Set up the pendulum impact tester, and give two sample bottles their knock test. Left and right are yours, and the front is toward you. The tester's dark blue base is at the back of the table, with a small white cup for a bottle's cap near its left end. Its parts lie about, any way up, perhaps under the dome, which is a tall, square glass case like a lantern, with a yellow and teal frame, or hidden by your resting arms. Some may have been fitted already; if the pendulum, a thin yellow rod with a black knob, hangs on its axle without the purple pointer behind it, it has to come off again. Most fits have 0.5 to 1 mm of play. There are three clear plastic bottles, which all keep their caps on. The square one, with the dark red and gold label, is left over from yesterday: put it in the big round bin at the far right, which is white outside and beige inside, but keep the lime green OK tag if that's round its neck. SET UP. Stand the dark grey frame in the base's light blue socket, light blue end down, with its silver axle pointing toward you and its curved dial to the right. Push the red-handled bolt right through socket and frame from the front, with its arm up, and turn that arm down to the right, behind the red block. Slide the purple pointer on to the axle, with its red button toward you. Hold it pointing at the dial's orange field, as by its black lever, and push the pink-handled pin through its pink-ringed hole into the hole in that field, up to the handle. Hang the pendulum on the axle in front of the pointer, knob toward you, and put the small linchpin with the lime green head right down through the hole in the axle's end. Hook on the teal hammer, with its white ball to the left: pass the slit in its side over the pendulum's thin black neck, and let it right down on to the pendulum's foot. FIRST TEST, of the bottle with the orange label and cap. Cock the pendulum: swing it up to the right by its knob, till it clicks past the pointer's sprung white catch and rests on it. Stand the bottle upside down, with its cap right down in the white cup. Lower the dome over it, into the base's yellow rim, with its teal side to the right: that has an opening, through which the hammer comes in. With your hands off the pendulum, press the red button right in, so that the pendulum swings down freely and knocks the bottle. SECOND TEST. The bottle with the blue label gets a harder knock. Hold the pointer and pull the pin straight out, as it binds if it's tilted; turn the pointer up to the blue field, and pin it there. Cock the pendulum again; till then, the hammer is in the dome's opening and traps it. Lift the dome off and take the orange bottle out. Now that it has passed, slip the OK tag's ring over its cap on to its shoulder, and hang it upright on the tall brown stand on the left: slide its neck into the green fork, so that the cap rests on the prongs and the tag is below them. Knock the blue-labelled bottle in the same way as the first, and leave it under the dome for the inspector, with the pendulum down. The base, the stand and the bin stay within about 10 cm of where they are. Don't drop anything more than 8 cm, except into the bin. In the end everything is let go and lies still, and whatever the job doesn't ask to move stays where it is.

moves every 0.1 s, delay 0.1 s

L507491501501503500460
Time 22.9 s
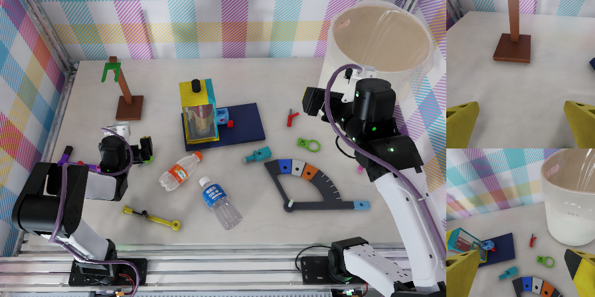C559 R558654378487543590596526501093 L425723392492549587599494512093

L514482502503506499460
L524466502505511499480
L535449504509516498500
L542438502511520498500
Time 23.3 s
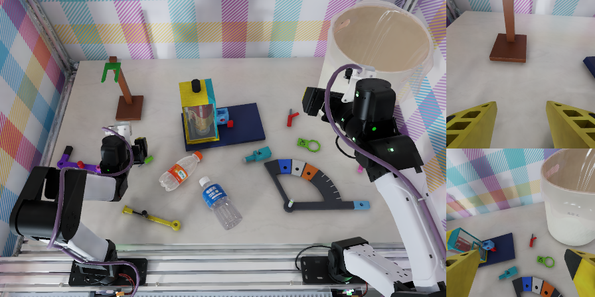C559 R558654378487543590596526501093 L429718391498548588600493506053

L545435500511522498500
L546437494510523499500
L546439490509523500500
L547441489509524500500
